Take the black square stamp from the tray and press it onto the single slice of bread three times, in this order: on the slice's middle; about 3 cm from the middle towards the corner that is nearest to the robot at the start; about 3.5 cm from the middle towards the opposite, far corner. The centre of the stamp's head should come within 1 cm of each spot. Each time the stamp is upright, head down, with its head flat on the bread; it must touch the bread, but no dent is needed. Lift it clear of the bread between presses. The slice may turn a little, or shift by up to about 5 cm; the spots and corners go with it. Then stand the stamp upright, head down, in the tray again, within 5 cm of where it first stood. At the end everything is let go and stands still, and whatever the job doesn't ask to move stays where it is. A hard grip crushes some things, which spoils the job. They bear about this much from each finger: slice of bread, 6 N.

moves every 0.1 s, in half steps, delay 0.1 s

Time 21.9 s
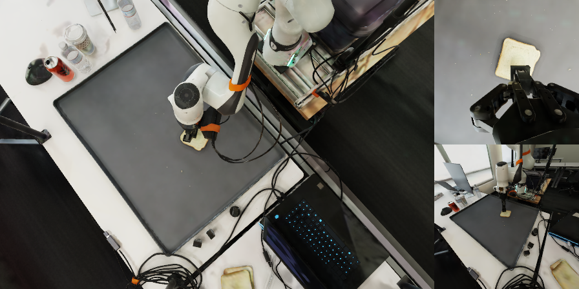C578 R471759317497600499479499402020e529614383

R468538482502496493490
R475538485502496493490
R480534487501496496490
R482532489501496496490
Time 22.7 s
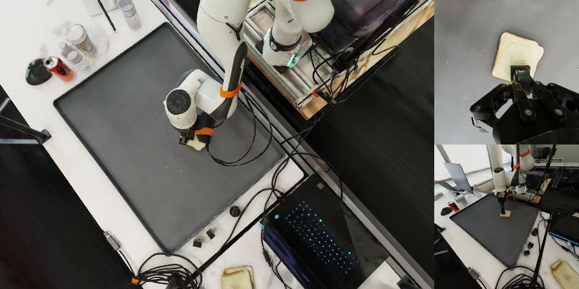C578 R469766316500600501479501402020e523619380

R485520484
R485516484
R485512484
R485510484
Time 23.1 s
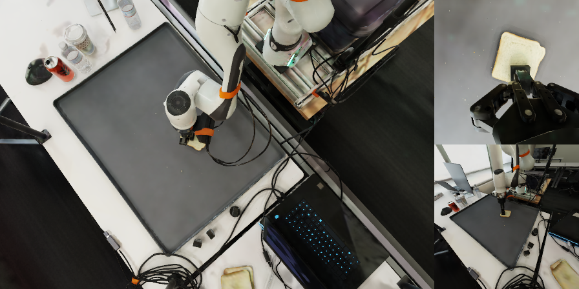C578 R469767317500600501479501402020e522620379

R485508484
R487508485
R491508490
R494506495
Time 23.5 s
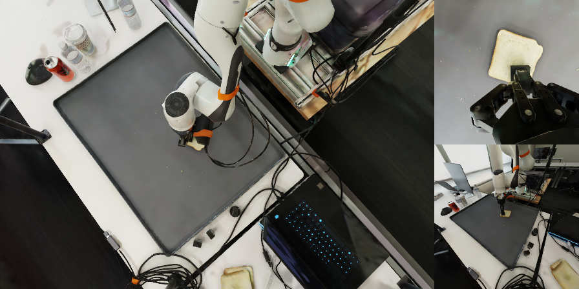C578 R467768315500600500480500402020e521620378

hold
hold
hold
hold
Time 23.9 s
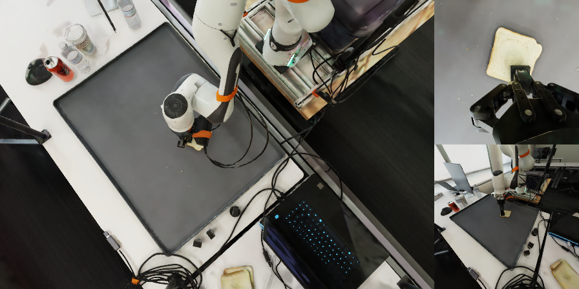C578 R466769314500600500481500402020e520621378

hold
R502472501
R504446501
R527414492
R555388488
R586402481
R610428483
